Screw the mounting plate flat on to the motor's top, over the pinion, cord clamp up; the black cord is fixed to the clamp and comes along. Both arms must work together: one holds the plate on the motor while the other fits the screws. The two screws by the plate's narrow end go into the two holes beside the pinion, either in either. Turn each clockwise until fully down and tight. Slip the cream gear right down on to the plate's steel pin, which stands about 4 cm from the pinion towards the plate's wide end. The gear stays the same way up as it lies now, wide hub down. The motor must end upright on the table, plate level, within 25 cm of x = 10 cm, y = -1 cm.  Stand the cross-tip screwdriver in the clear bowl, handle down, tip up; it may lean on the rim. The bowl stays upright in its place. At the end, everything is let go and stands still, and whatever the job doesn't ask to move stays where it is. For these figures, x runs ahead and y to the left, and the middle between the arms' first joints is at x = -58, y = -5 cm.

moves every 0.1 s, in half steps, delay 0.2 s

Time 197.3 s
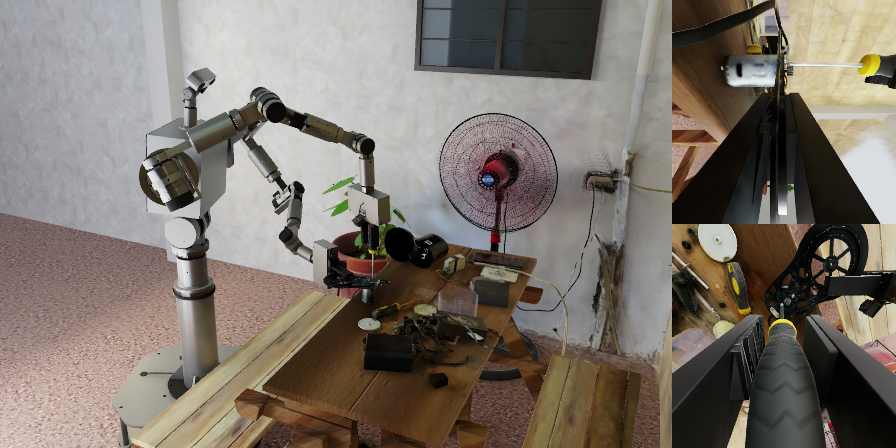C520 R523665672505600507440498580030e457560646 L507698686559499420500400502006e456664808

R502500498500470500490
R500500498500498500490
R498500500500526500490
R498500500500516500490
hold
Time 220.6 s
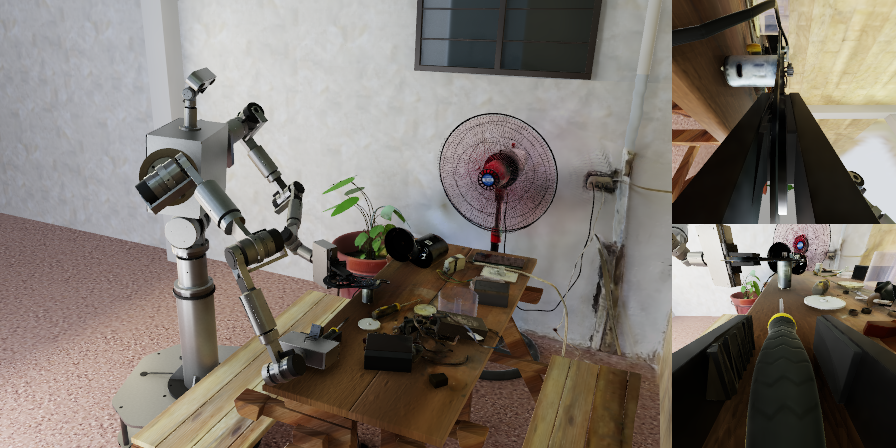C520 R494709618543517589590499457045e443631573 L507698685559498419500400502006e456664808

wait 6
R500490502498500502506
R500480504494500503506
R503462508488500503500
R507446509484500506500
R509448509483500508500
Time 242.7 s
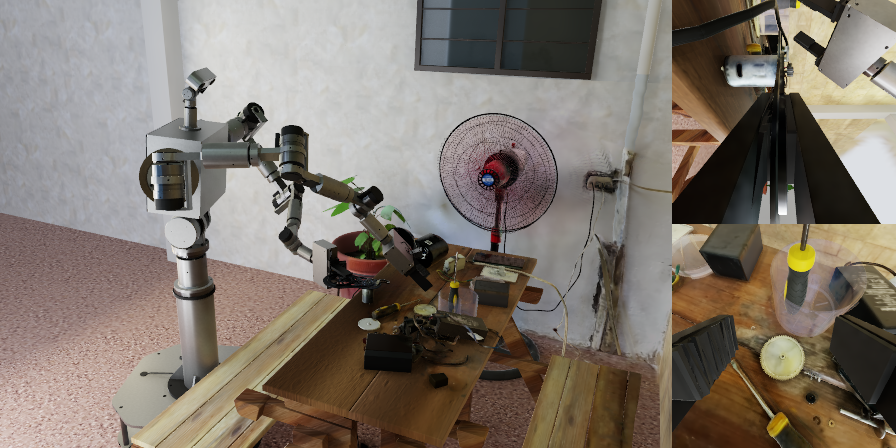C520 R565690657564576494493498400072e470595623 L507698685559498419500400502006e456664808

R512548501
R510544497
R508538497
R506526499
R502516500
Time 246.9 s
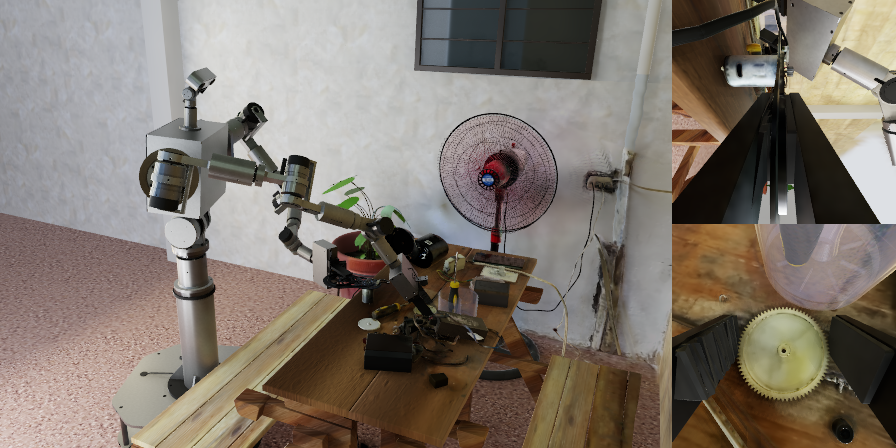C520 R567711657559580494490500400067e469614630 L507698685559498419500400502006e456664808

R500500500500500500495
R500500500500500500507
hold
hold
hold
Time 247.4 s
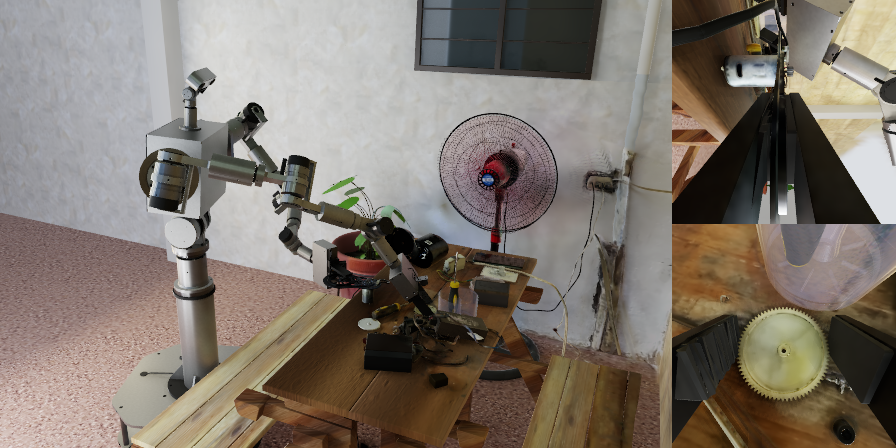C520 R567711657559580494490500400067e469614630 L507698685559498419500400502006e456664808

R496490500
R494480499
R492462497
R487450495
R486432501
R486420503
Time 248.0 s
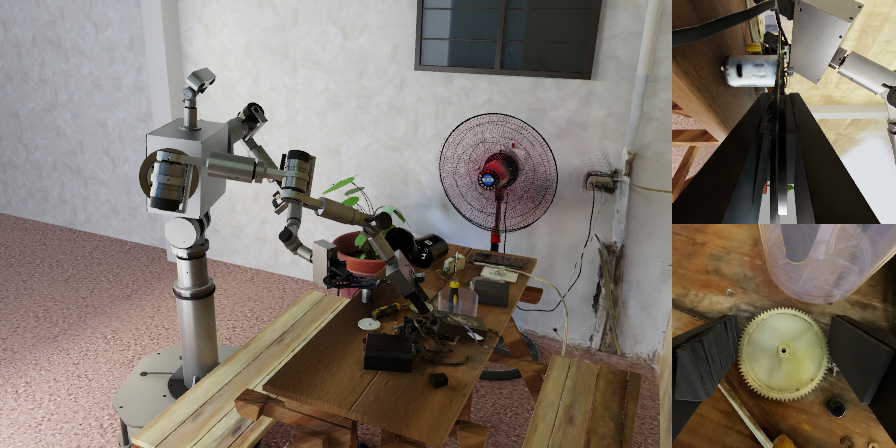C520 R564707657558581495490500400067e470608627 L507698685559498419500400502006e456664808

R488422503
R488428503
R489440507
R489452507
R481466508
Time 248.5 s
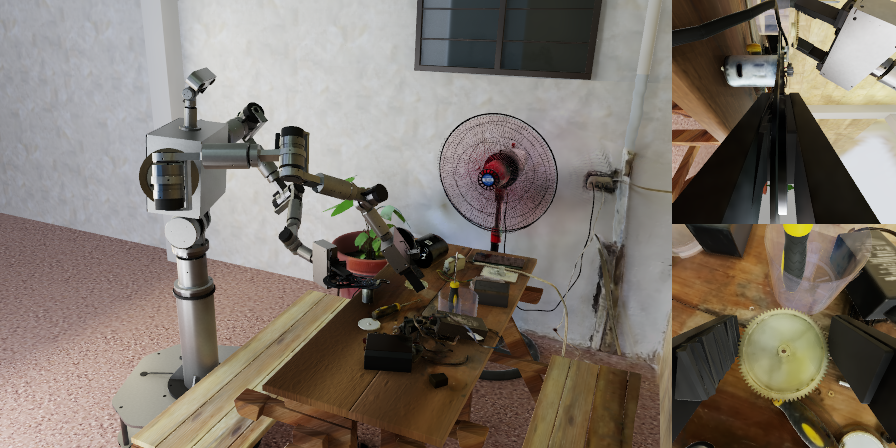C520 R560688657558581494491500400067e470592621 L507698685559498419500400502006e456664808

R473476513500504500500
R458488522500506500500e496466517
R443496532500506500500
R427496537498508500500
R416496544498510498500
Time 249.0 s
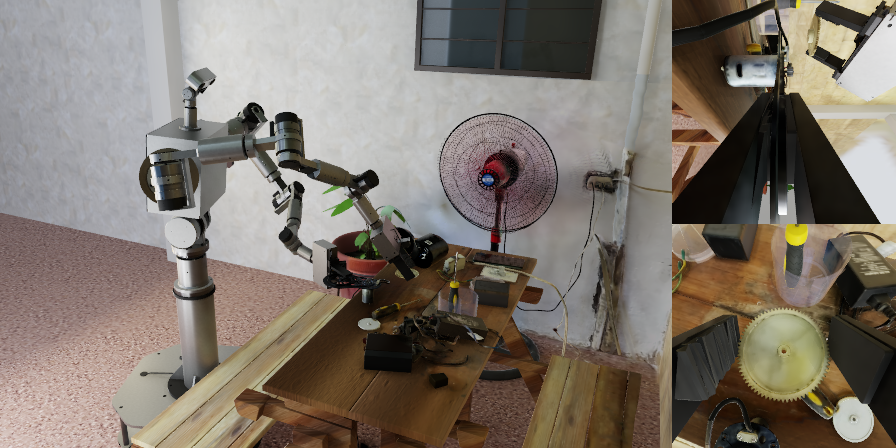C520 R549682662558581492485500401067e468583622 L507698685559498419500400502006e456664808

R418498544500508498500
R424498542500506500500
R435498536500506500500
R443498532500506500500
R452500527
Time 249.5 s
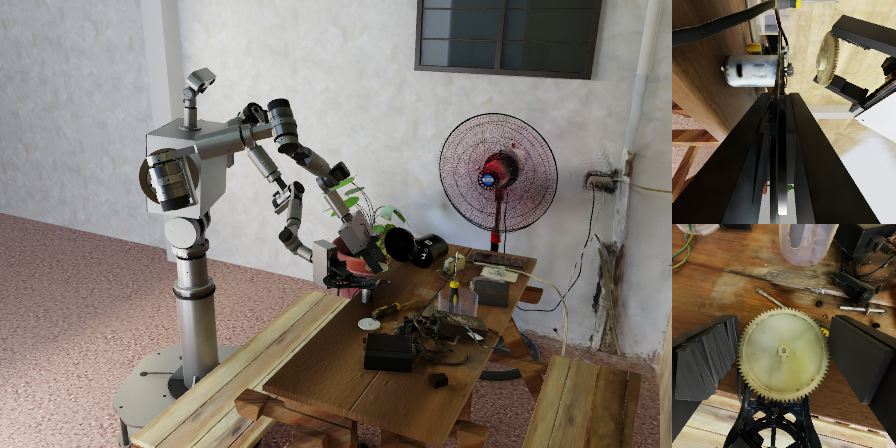C520 R528682672557581486476500403067e466576631 L507698685559498419500400502006e456664808

R460500522500504500500
R471502515
R481504512
R490514505
R498524502
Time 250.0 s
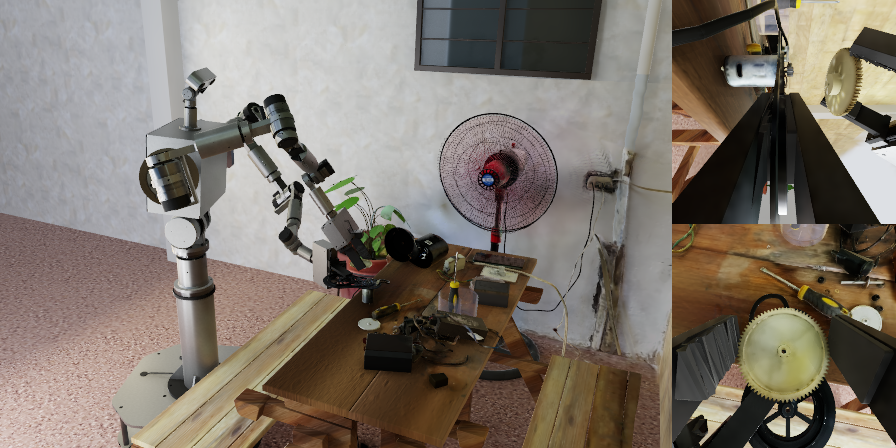C520 R519682677557581484473500404067e465575637 L507698685559498419500400502006e456664808

R500520500
R498514498
R500508500
hold
hold
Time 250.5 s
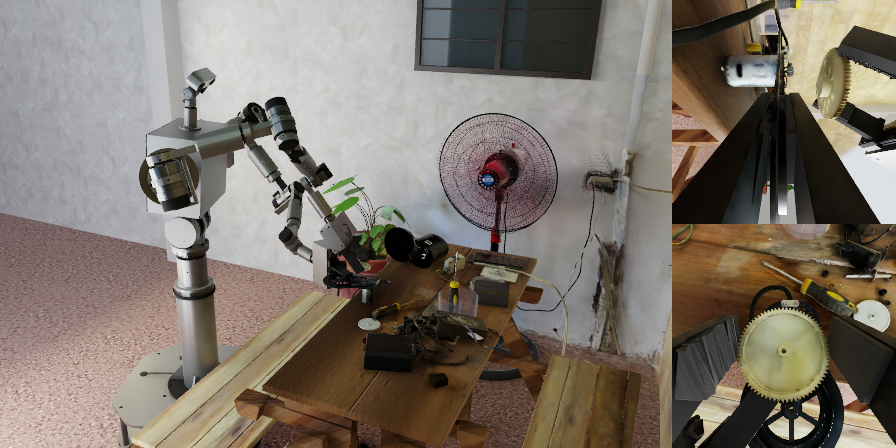C520 R519685678557580484473500404067e466576638 L507698685559498419500400502006e456664808

hold
R498502498
R496504498
R498506498
R498506498
R498504498
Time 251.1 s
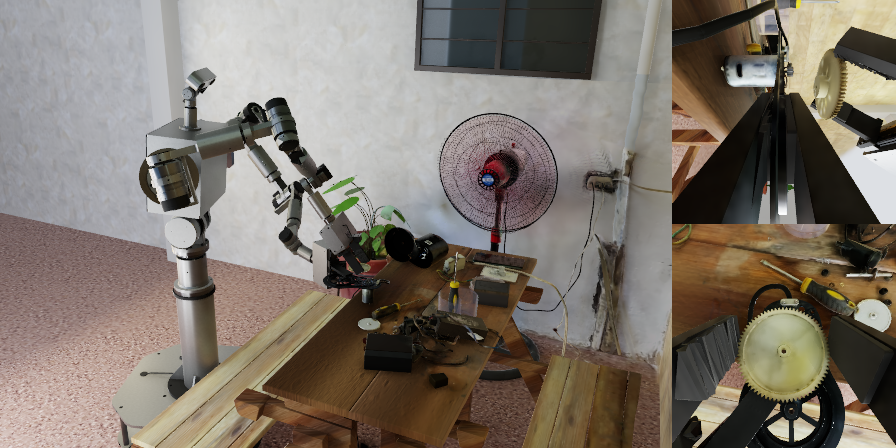C520 R518686677557580484473500404067e466577638 L507698685559498419500400502006e456664808

R498504498
R498504498
R498504498
R498504498
R498504498
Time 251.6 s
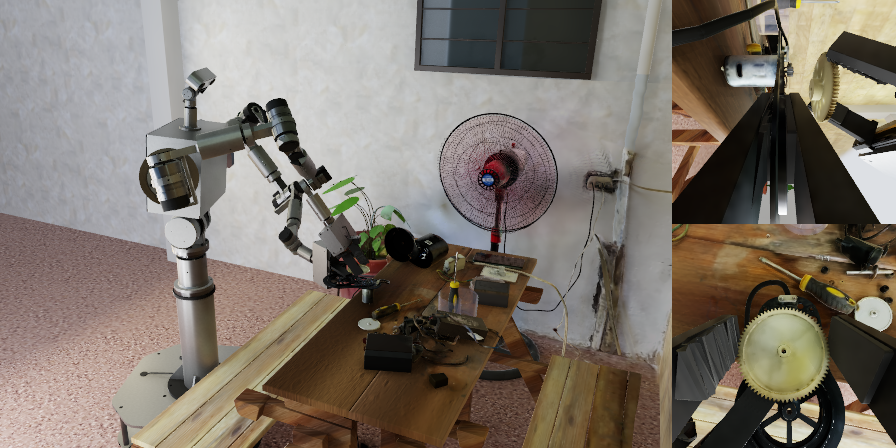C520 R518687677557580484473500404067e466577638 L507698685559498419500400502006e456664808

R498504498
R498504500
R498504500
R498504498
R498504498
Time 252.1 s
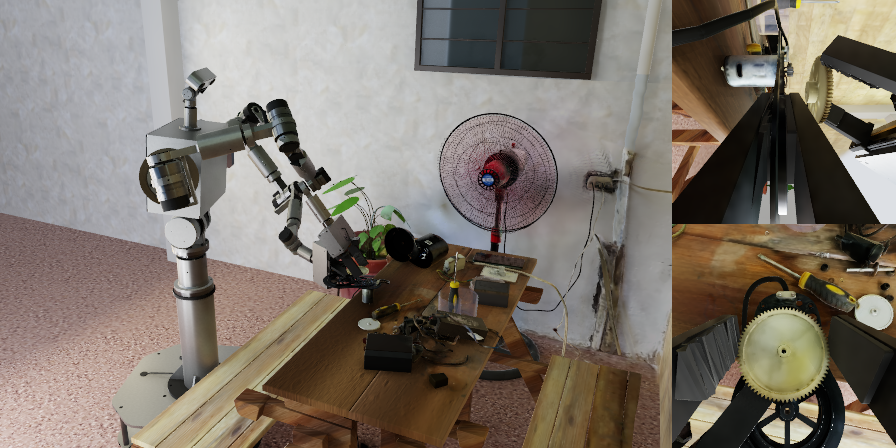C520 R517688677557580484473500404067e466578638 L507698685559498419500400502006e456664808

hold
hold
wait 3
R498502498
R498504498
R498504500
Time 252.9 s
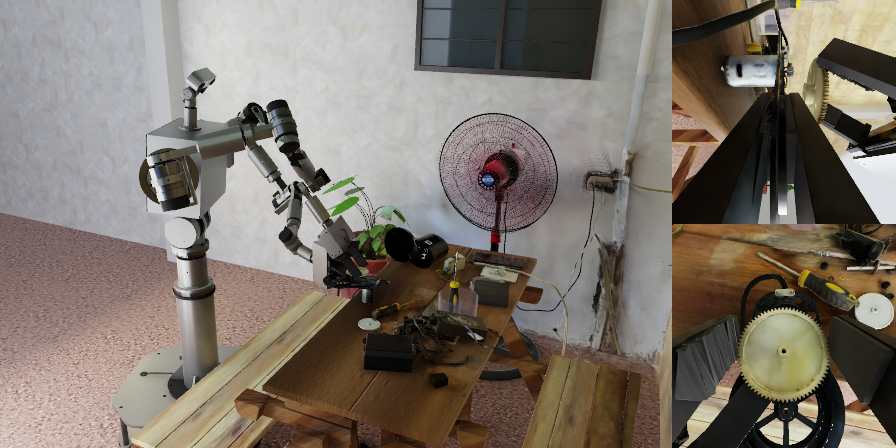C520 R517689676557580484473500404067e466578639 L507698685559498419500400502006e456664808

R498504500
R498504500
R500504498
R500504498
hold
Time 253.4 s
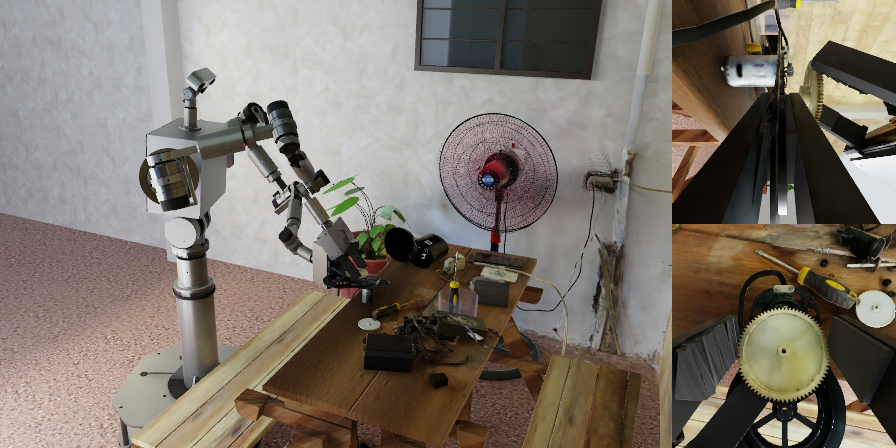C520 R516690676557580484473500404067e466579639 L507698685559498419500400502006e456664808

hold
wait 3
R498502500
R498504500
R500506500
R500506500
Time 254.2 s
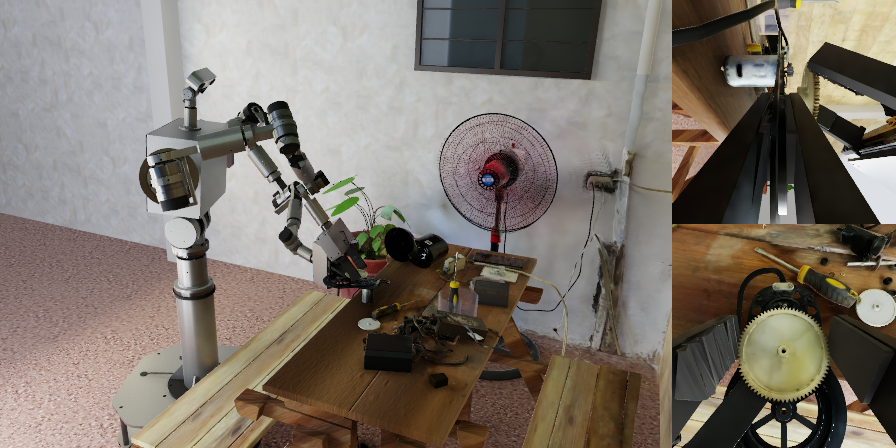C520 R516690676557580484473500404067e466579639 L507698685559498419500400502006e456664808

R500500500
R500500500
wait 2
R500502500
R500504500
R500504500
R500504500
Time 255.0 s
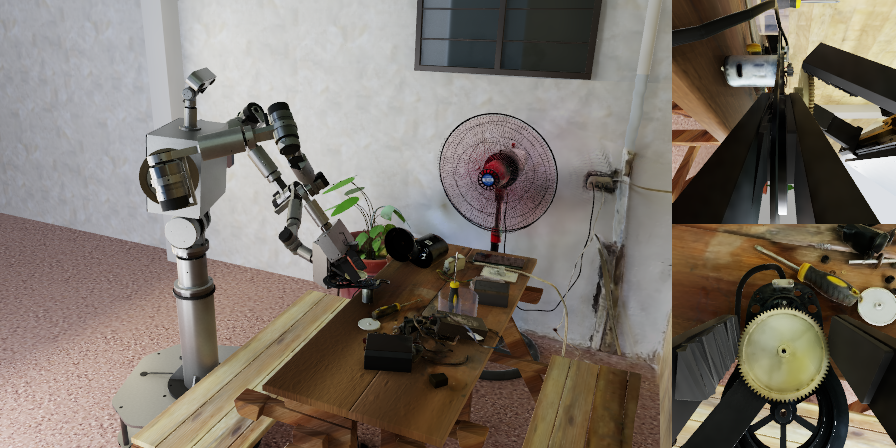C520 R516691676557580484473500404067e467580639 L507698685559498419499400502006e456664808

R500504500
R500504500
R500504500
R500504500
R500506500
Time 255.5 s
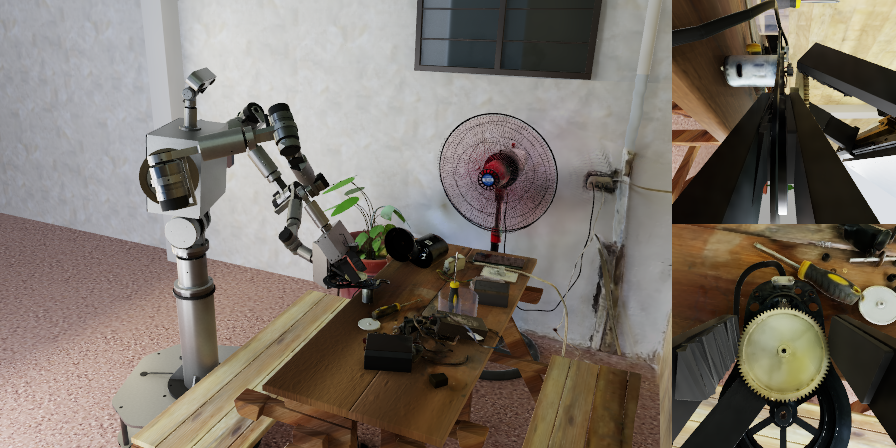C520 R516692676557580484473500404067e467580639 L507698685559498419499400502006e456664808

R500506500
R500504500
R500500500
hold
hold
